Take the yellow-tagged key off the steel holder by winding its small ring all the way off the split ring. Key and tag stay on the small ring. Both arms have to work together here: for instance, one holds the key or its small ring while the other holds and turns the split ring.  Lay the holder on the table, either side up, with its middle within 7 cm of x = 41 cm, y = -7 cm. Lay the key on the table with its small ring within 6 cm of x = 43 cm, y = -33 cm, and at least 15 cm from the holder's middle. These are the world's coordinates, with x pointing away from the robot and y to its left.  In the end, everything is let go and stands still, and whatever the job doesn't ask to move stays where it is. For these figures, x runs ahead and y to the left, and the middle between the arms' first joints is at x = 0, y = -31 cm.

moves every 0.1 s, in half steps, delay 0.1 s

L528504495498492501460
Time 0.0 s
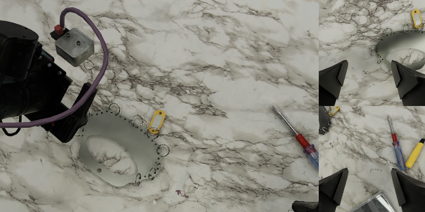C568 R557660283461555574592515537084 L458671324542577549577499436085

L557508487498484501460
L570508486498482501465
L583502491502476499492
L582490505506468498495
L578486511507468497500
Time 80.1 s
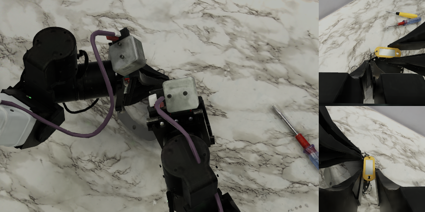C568 R506663323495520598597477510020 L502665331596516522522498403002

R501514482494506496490 L497504503493500525499
R499512481494506496490 L497502503493498531499
R494512481494506496490 L499506503495498535499
R497512482494506496490 L500504504497498529499
R495512483494504496490 L498506505500498522499
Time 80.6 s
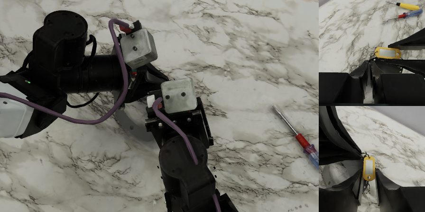C568 R506663323496520598597477509020 L502665331593532519522496402002

R495512483492504497490 L495506504502498514499
R495512483492502497490 L498504505504498509499
R496510484495504498490 L499502507503498507499
R496508486495504498490 L501498508504496505499
R496506486 L501496508506496504499
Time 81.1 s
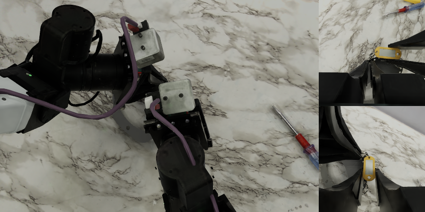C568 R505664322496522598597476509020 L501666330592535518521495402002

R496506486 L502496510506496504499
R496506486 L502496510506496504499
R496506486 L500496511506496504499
R496506486 L500496511506498504499
R496506486 L500496511506498504499
R496506486 L500496511506498504499
R496506486 L500496511506496504499
R496504486 L500496511506496504499
R497504488 L500496511506496504499
R492506486 L500496511506496504499
R487504484 L500496511506496504499
R484504483 L502494510502498516499
R482504484 L502494510501498528499
R481504486 L503494512500498537499
R477504486 L500496511500496541499
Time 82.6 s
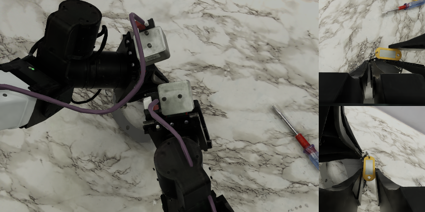C568 R506664322499521598597475507020 L502665330588545517521495402002

R476508484 L496500510500496532499
R475512482 L494506507503498523499
R475514482494496500490 L496510506504498514499
R478514483494498500490 L499508509506500508499
R480512484 L503504512507498506499
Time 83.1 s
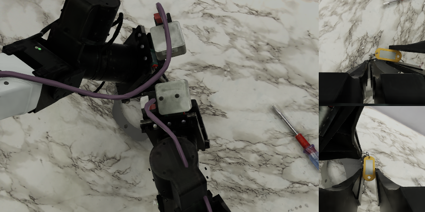C568 R505663322499521598597475507020 L501665330583554516522495403002

R481512486 L503502512509500505499
R481512486 L504502514509498505499
R481512486 L504502514509498505499
R481510486 L504502514509498505499
R481510486 L504502514508498503499
R481510486 L504502514508498503499
R481510486 L504502514508498503499
R481510486 L504502514508498503499
R481510486 L504502514508498503499
R481510486 L504502514508498503499
R477510486 L504502514508498503499
R470510486 L504502514508498503499
R469510487 L504502514508498503499
R466510486 L505502513504500516499
R465510489 L505500513503500527499
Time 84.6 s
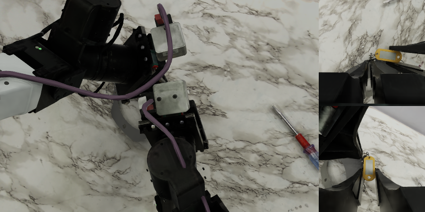C568 R504664322499522598596474506020 L501665330582555516522495403002

R467510488 L508500514503500538499
R469516487 L506508510501500543499
R467522483494494500490 L503516507501502534499
R465524484494492500490 L500518506503502523499
R463524485494492500490 L500518506505502511499
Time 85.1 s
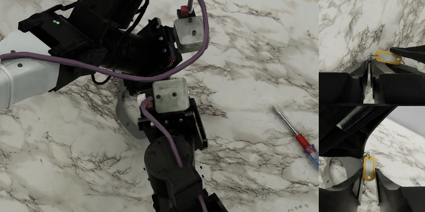C568 R504662322502520598597474504020 L502663330570570514523497403002

R463524485494492500490 L503516507505502507499
R468520485494492502490 L506514510506502504499
R469518487494494502490 L509512511506502504499
R470518486494494502490 L509510511506502504499
R470518486494494502490 L509510511506502504499
R470518486494494502490 L509510511508502503499
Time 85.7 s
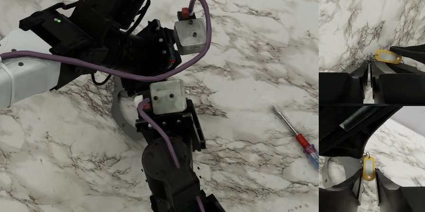C568 R504663322501521598596474504020 L501663330569571514523497403002

R470518486494494502490 L511510511508502503499
R470518486494494502490 L511510511508502503499
R470518486494494502490 L511510511507502501499
R470518486494494502490 L509510511507502501499
R470518486494494502490 L509510511507502501499
R470518486494494502490 L509510511507502501499
R473518487494494502490 L514512512505502507499
R475518487494494502490 L518512512505502513499
R476518488494494502490 L521512513503504518499
R478518488494494502490 L523514514504504520499
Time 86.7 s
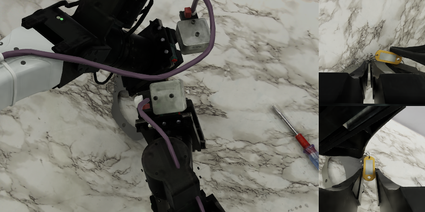C568 R504663322501521598596474504020 L502664330565574514524497403002

R478518488494494502490 L522514512504504520499
R478518488494494502490 L522512512503504518499
R478518488494492502490 L520512511504504514499
R475518487494492502490 L517512510506504508499
R472518486494492502490 L515510509506504504499
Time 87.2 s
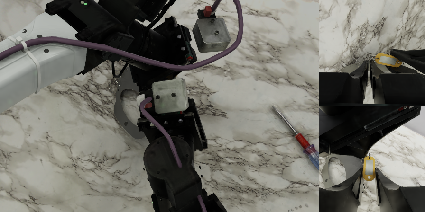C568 R505663322502521598597474504020 L503664330558580512524498403002

R472518486494492502490 L515510509507504501499
R472518486494492502490 L515510511507504501499
R472518486494492502490 L515510511507504501499
R472518486494492502490 L515510509507506501499
R472518486494492502490 L515510511507506501499
R472518486494492502490 L515510511507506501499
R472518486494492502490 L515510511506504500499
R472518486494492502490 L515510511506504500499
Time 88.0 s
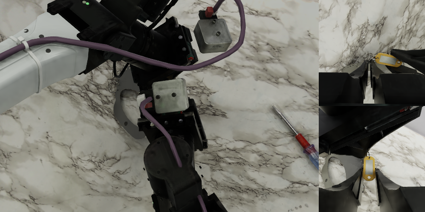C568 R505663322502521598597474504020 L503664330558580513524498403002

R472518486494492502490 L515510511506504500499
R472518486494492502490 L515510509506504500499
R482514488489492511490 L515510509506504500499
R491510489485492517490 L515510511506504500499
R493508488482492520490 L515510511506504500499
R495504487481492521490 L516510508504506500499
R496498486481494521490 L518508508506506498499
R501496487481494521490 L518506508506506498499
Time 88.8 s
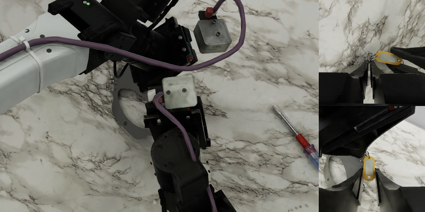C568 R505664323498526597598484507020 L503665331557581513524498403002

R505494487482496518490 L518506508506506498499
R503494486485496515490 L518506508506506498499
R501494487481498521490 L516506508506506498499
R501494487477498527490 L516506508504504498499
R499494487474500532490 L516506508504504498499
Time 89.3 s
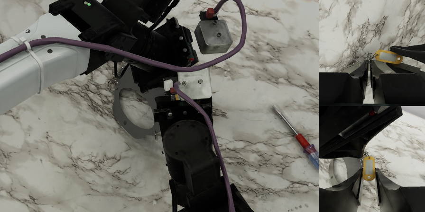C568 R506663323494532594600496508020 L503664331558581513524499403002

R500496485471500534490 L516506506504504498499
R497496482477500527490 L513508505
R496498480482498518490 L513508505
R495498478485498511490 L512508504
R496496480488498507490 L512508504
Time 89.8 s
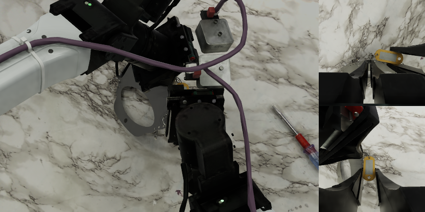C568 R507663324491538592599508507020 L504665331558580514524500403002

R494494481489498505490 L510506504
R494494481491496504490 L510504504
R494494481491496504490 L510504504
R494494481491496504490 L510504504
R494494481491496504490 L510504504
R494494481491496504490 L510504504
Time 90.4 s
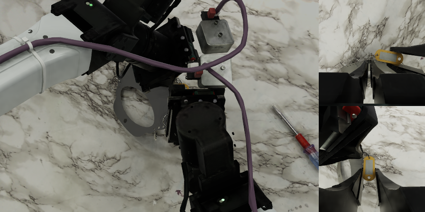C568 R507663323490539592599508507020 L504665331558581514524499403002

R495494483493496503490 L510504504
R493496483493496503490 L509504505
R493496483493496503490 L509504505
R493496483493498503490 L509504505
R493494483493498503490 L509504507
R493496483492496501490 L509504507
R493494483494496500490 L509504507
